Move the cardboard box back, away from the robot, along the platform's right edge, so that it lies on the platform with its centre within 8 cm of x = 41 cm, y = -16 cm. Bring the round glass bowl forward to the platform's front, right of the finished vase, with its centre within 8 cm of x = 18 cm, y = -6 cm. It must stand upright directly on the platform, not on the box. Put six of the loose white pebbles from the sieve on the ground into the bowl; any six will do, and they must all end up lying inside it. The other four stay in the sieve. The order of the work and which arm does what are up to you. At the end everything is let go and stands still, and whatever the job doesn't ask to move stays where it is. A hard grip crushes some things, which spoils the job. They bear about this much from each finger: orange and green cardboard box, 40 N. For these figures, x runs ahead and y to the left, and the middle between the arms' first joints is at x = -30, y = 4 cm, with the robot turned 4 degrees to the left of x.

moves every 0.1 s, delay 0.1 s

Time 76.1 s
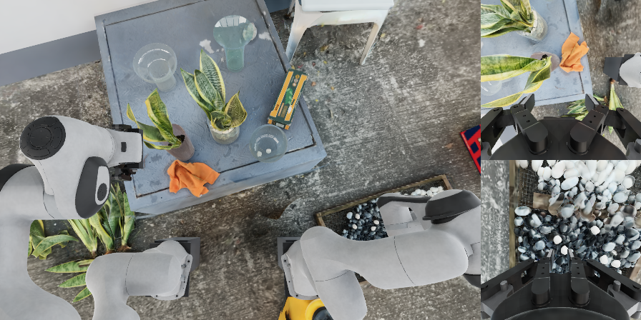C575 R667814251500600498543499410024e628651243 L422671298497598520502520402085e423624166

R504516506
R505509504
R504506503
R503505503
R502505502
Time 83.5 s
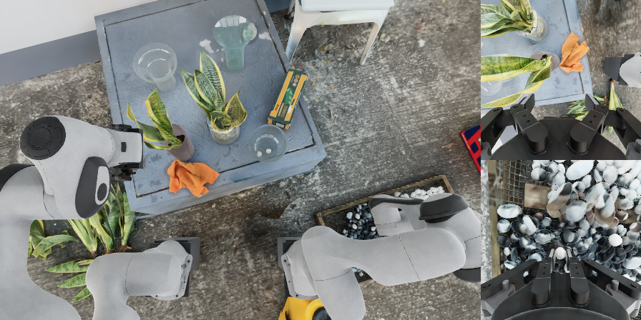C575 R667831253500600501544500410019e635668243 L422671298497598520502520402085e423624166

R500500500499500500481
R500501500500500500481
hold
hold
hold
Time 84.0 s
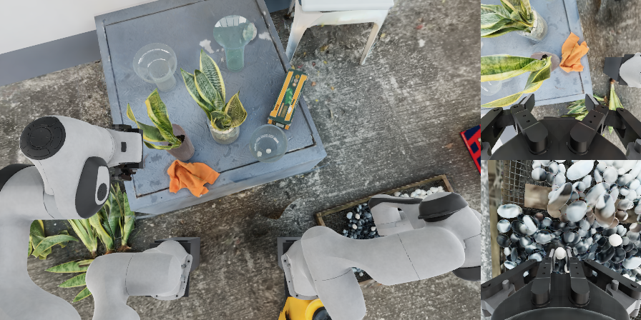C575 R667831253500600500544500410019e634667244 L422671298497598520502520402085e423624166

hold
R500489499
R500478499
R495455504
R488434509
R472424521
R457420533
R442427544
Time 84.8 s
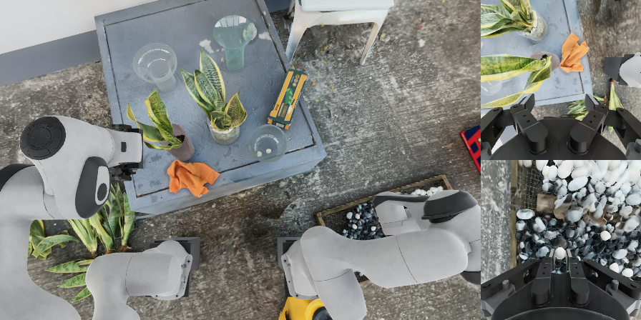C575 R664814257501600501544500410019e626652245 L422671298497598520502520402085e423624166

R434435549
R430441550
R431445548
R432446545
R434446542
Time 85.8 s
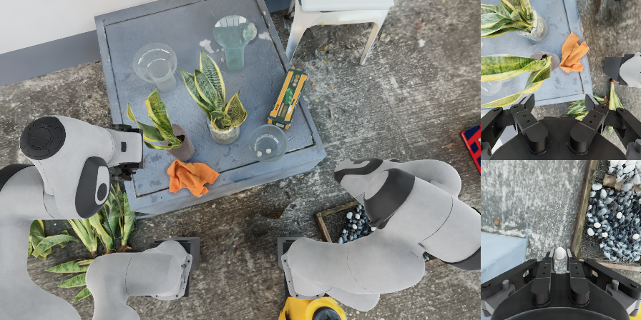C575 R617776293500600499544499410019e582618251 L422671298497598520502520402085e423624166

R431447537
R432448535
R432449534
R431449534
R430450535
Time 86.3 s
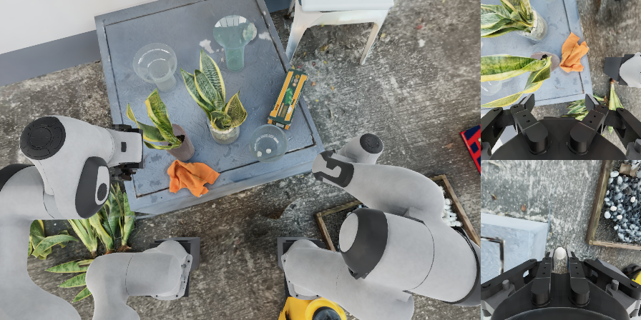C575 R586756309500600499543499410019e566609235 L422671298497598520502520402085e423624166

R430450536
R429451537
R428452537
R427453537
R425454536
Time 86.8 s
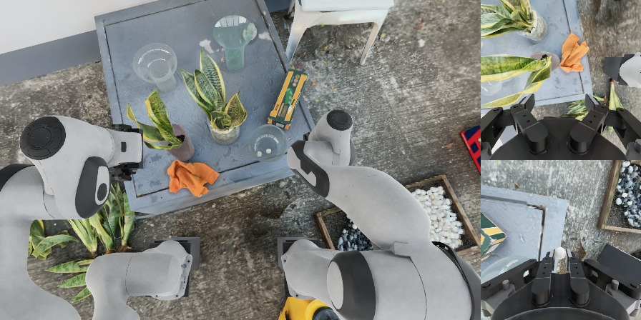C575 R558738321501600500544500410019e560607225 L422671298497598520502520402085e423624166

R423455535
R426461532
R429467529
R441488525499500503490
R452508522498500503490
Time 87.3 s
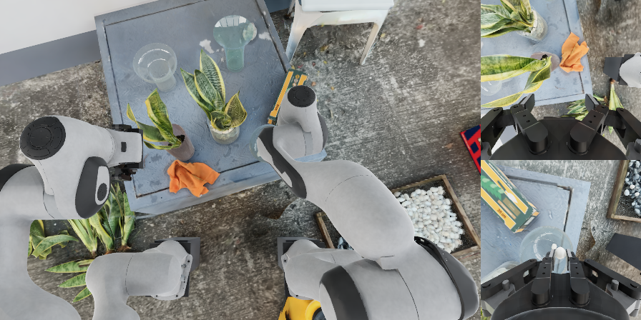C575 R535724329503600502544501410019e557607225 L422671298497598520502520402085e423624166

R467525517497500503490
R478534514497500503490
R485530513498500503490
R489524513500500503490
R490513512
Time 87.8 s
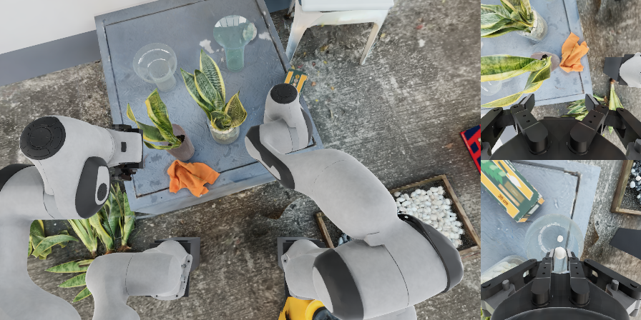C575 R526730331503600499544498410019e555608232 L422671298497598520502520402085e423624166

R491506512
R491502511
R491501511
R492501510
R492502510
R492503508
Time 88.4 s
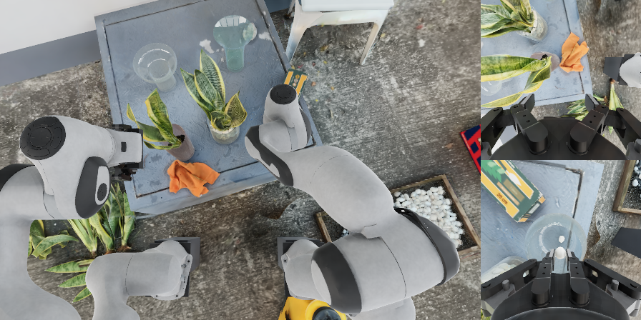C575 R526732332502600500544499410019e555609234 L422671298497598520502520402085e423624166

R493503506
R495503503
R497502502
R499500500
hold
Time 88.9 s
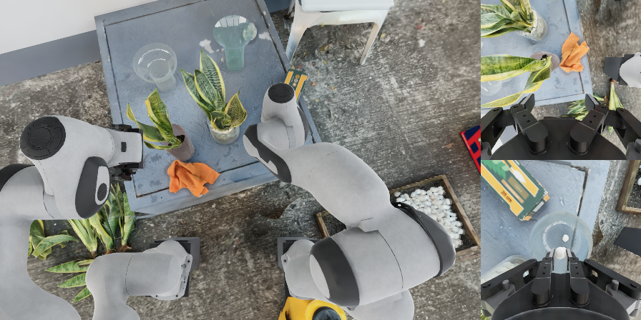C575 R524733334501600500544500410019e554609237 L422671298497598520502520402085e423624166

R501498499
R501498499
R502498499
R502498499
R502498499
R501498499
R501498498
R501498498
R501498498
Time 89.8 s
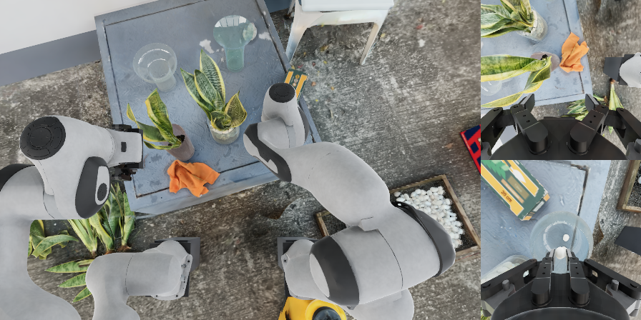C575 R524733334500600500544500410019e554609237 L422671298497598520502520402085e423624166

R501498498
R500499498
R500500498
R501500497
R501501497
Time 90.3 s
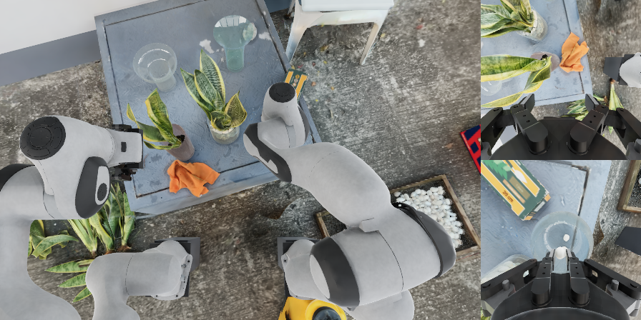C575 R524733334500600500544500410019e554609237 L422671298497598520502520402085e423624166

R501501498
R501509498
R500516498
R500526499
R499532501
R498534504
R498532506
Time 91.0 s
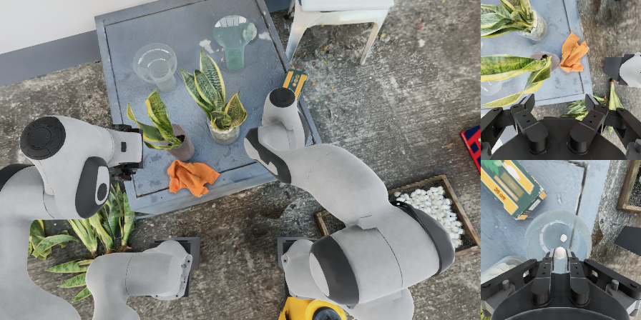C575 R524737332500600500544500410019e554610238 L422671298497598520502520402085e423624166

R498528507
R498524508
R499521508
R499519507
R500518507
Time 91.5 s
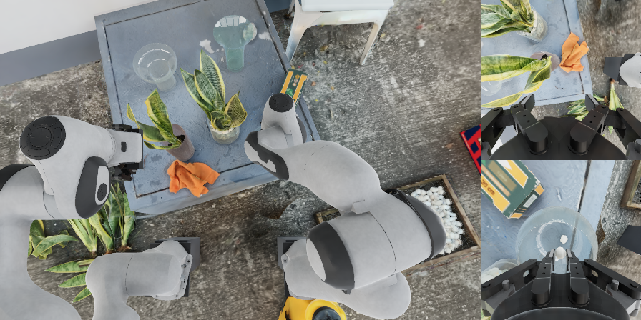C575 R524745332499600499544500410019e553611243 L422671298497598520502520402085e423624166

R500518507
R501518507
R501515507
R501512507
R501510507
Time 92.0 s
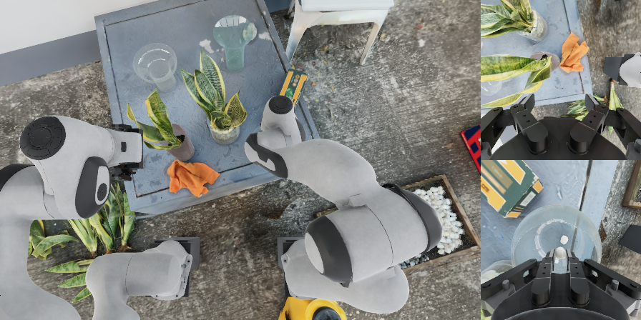C575 R524748332499600499544500410019e553612245 L422671298497598520502520402085e423624166

R501508507
R501508506
R501506505
R500503504
R500500504
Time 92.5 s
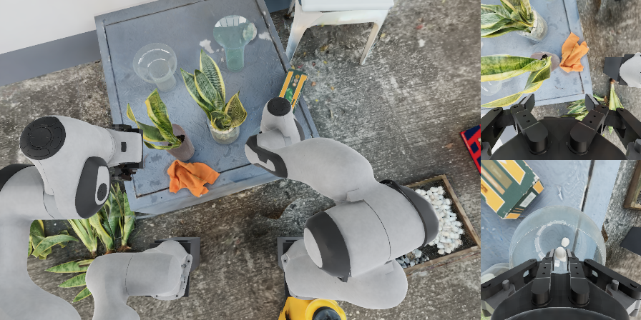C575 R524750333500600500544500410019e553613247 L422671298497598520502520402085e423624166

R500498504
R499498502
hold
hold
R499500498
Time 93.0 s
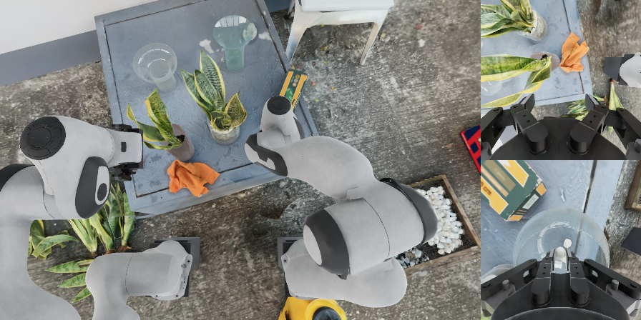C575 R524750334500600500544500410019e553613248 L422671298497598520502520402085e423624166

R499500498
R500500498
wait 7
R500499500500500500514
R500499500500500500507
R500499500500500500507
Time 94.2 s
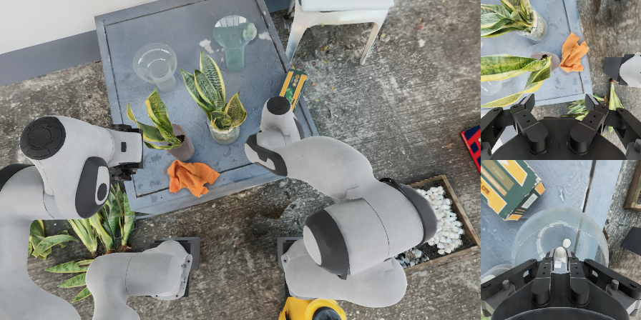C575 R524750334500600500544500410022e553613248 L422671298497598520502520402085e423624166

hold
hold
hold
hold
hold
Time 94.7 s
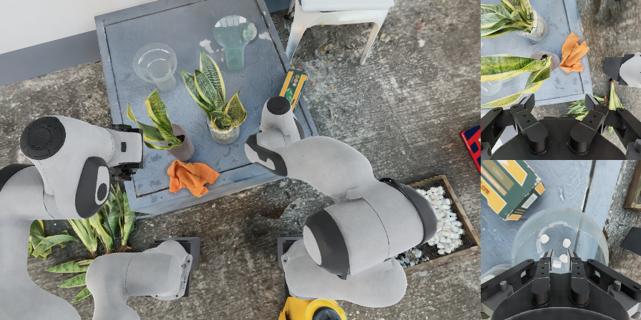C575 R524750334500600500544500410026e553613248 L422671298497598520502520402085e423624166

hold
hold
R500488500
R500477500
R500454499
R500434498
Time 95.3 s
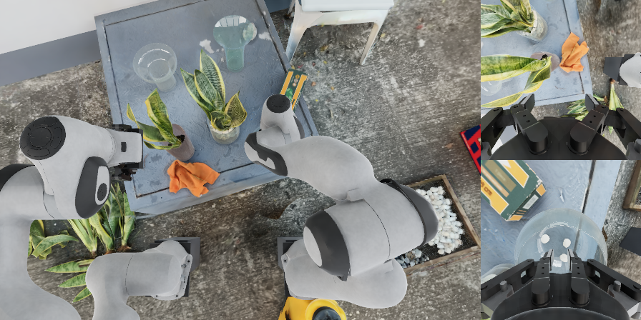C575 R524748334501600499544499410026e553613246 L422671298497598520502520402085e423624166

R507430494
R512434490
R526458483500500503500
R538480479500500504500
R554509473500501504500
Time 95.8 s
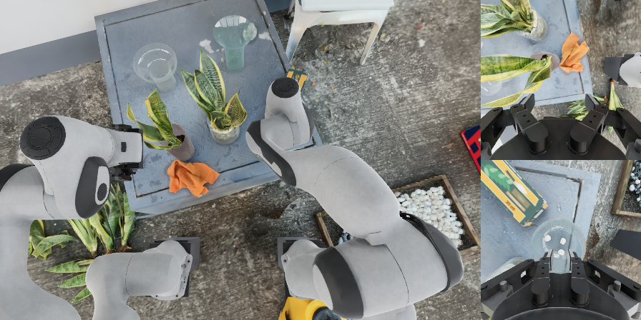C575 R529725334504600501543499410026e555608232 L422671298497598520502520402085e423624166

R566529468499501504500
R572541464500502504500
R573544463501502504500
R571544460502502503500
R569542458503501503500
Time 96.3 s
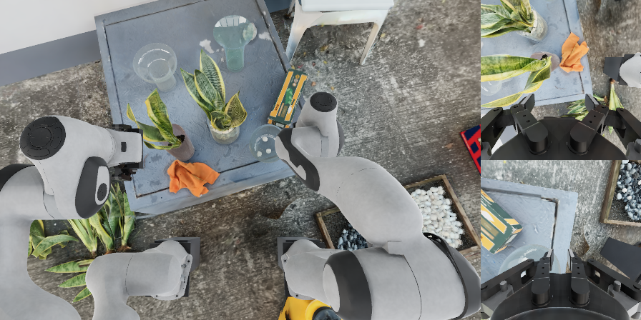C575 R556736324502600497541496409026e560607227 L422671298497598520502520402085e423624166

R568541456504501502500
R567541454504501501500
R566542452503501500500
R565543450
R564545448502501500500
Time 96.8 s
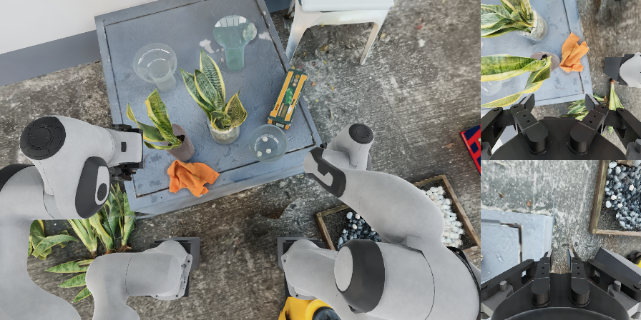C575 R582750308500600498537499407026e564608228 L422671298497598520502520402085e423624166

R563547447
R562548444
R560548442501501499500
R557548439501502499500
R556547436
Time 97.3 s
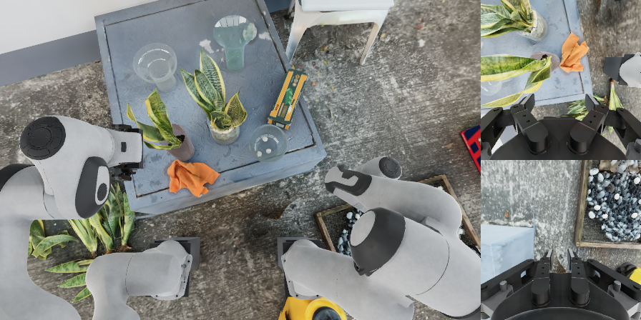C575 R609767286499600500535501406026e574611236 L422671298497598520502520402085e423624166

R553547432500502498500
R551547430499502499500
R549546429499503499500
R548546429500503499500
R546546429500503499500
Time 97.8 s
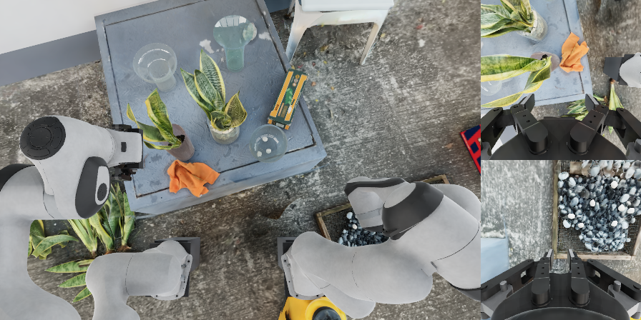C575 R628782259499600500533500405026e593619241 L422671298497598520502520402085e423624166

R543546429
R541546429500502500500
R540545430
R539546432501501499500
R538548433
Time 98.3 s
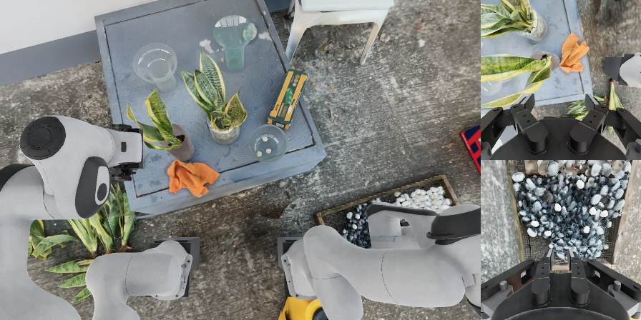C575 R644796231498600499529500404026e617632229 L422671298497598520502520402085e423624166

R530554448501500498500
R523559461
R515555480
R509549492
R506536500
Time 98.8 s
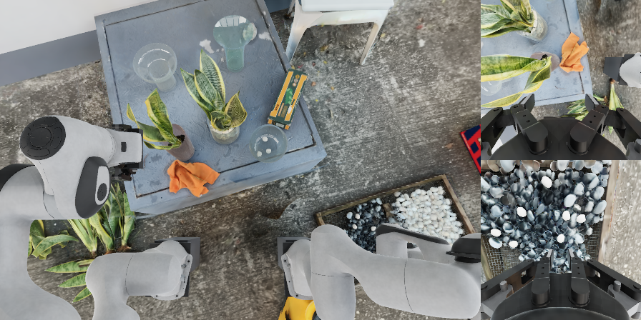C575 R651811216497600500527500404026e629645217 L422671298497598520502520402085e423624166

R505525501
R504514501
R504507501500499497500
R504503501500499497500
R503502501
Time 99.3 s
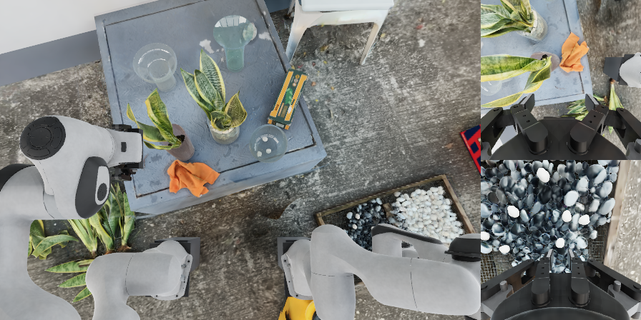C575 R652819216497600499528500404026e634654217 L422671298497598520502520402085e423624166

R503502501
R502502501
R501502501
R499502501
R499502501
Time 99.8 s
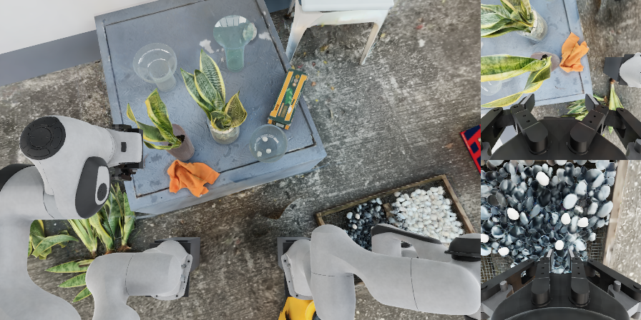C575 R653819216499600499528499404026e634654217 L422671298497598520502520402085e423624166

hold
hold
hold
hold
hold
R501508499501501500513
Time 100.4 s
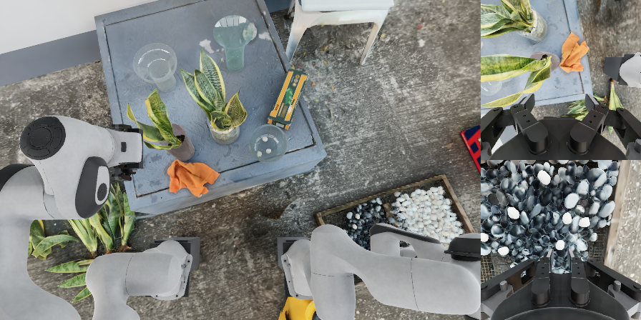C575 R652820216500600499529499404026e635656217 L422671298497598520502520402085e423624166

R501516499501501500513
R501521499501501500511
R501524499
R501524499
R502521500
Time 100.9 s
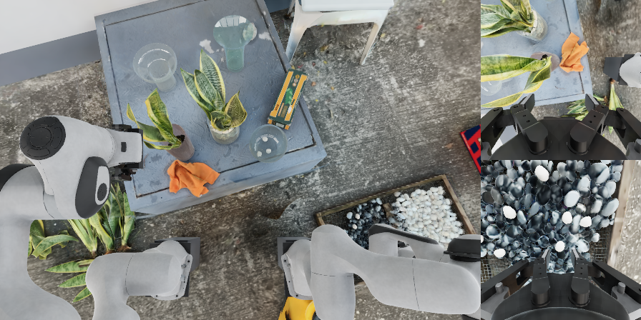C575 R652824216499600500528500404038e636659216 L422671298497598520502520402085e423624166

R502517500
R503514500
R503513500
R503512500
R503510500
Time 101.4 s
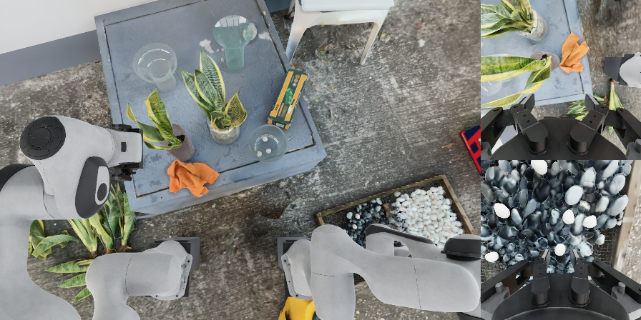C575 R652830216499600500528500404038e638665216 L422671298497598520502520402085e423624166

R503508499
R503505499
R502503499
R502502499
R502502500
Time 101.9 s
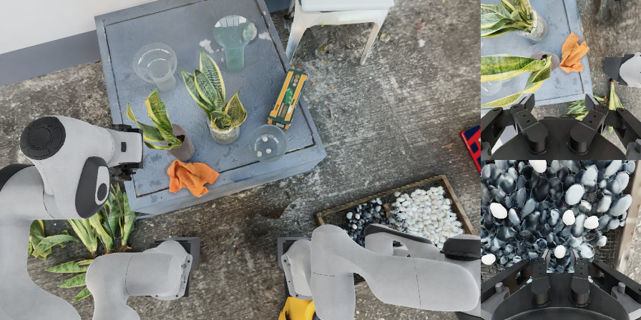C575 R652831216499600500528500404038e639667216 L422671298497598520502520402085e423624166

R502502500
R501502500
hold
hold
hold
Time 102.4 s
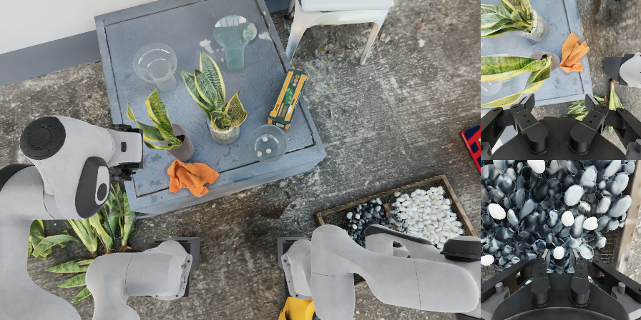C575 R653832215500600500529500404038e639667215 L422671298497598520502520402085e423624166

hold
hold
hold
hold
R500499500500500500462
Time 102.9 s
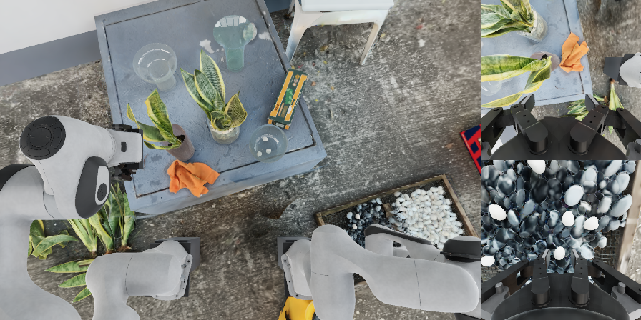C575 R653832216500600500528500404038e639667215 L422671298497598520502520402085e423624166

R500499500500500500462
R500499500500500500464
R500499500500500500480
R500499500500500500482
R500499500500500500482
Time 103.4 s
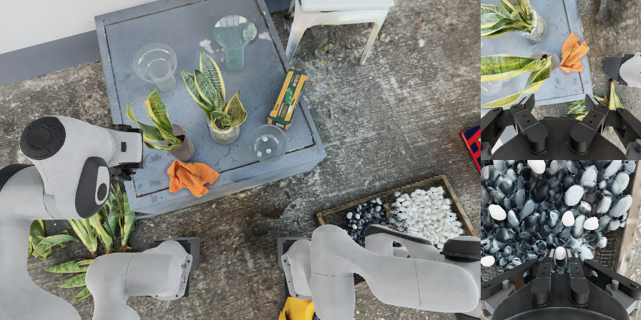C575 R653832216500600500528500404018e638665215 L422671298497598520502520402085e423624166

R500499500500500500482
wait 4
R500488500
R500477500
R496454506
R490434512
R479424530
R468421545
R457428561499499503490
